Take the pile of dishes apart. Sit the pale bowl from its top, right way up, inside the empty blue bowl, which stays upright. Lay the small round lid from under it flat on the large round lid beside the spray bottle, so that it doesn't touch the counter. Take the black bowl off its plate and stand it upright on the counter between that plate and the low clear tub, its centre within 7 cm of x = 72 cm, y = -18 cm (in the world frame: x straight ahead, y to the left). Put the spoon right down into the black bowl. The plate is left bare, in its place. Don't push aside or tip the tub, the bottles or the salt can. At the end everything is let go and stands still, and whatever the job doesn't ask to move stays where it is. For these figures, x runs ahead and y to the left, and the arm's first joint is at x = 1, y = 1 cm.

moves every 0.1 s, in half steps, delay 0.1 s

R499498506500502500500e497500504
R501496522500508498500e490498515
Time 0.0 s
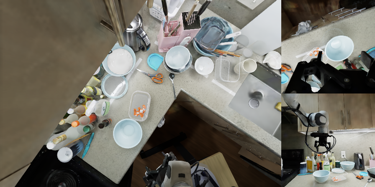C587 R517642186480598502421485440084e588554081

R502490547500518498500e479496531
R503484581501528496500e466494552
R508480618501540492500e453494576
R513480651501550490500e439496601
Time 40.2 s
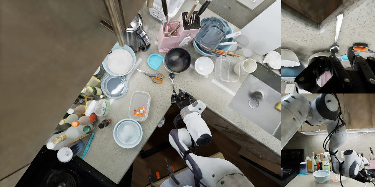C587 R560704270488572568401498485031e577584154

R491550549508498497500
R490530539506498497500
R491524533505498497500
R492522527
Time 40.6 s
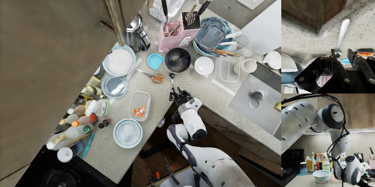C587 R559710274488570570401498484031e577592160

R495518522
R495520520
R496520518
R496518518
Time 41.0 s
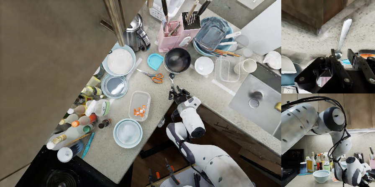C587 R559712276488570570401498484031e577595161

R496520518
R496522518
R494520515
R494516513
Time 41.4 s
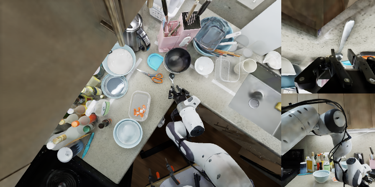C587 R559714277488570570401498484031e577596162

R494510511
R497508510
R497506510
R495506507
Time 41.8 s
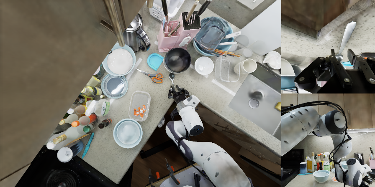C587 R559714278488570571401499484031e576598163

R495504505
R498502502
hold
hold
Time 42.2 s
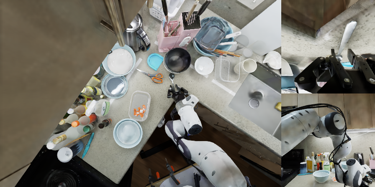C587 R558715279488570571401501483031e574599163

hold
hold
hold
hold
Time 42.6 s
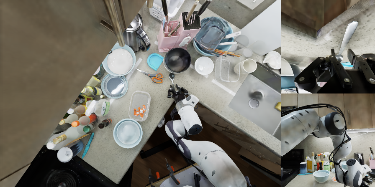C587 R558715279489570571401500484031e574599163

R500500500500500502469
R500500500500500500469
R500500500500500500472
R500500498500500500481
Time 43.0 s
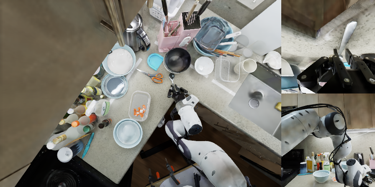C587 R558715279488570571401500484010e574599163

R500500500500500500490
R500500500500500500491
R501490478500500500491
R502480458500500500491
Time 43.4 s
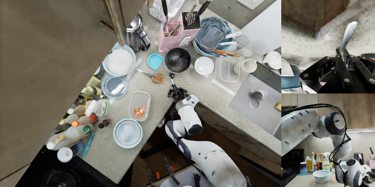C587 R558715279488569571401500484009e574598163

R503444450
R504408446
R504372458
R504348468492500499491
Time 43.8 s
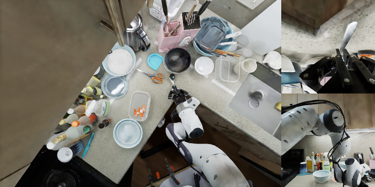C587 R558707276487567573401500483009e575592159

R508360499478504497491
R514378528468506496491
R515414553462508495491
R514446573462508495491
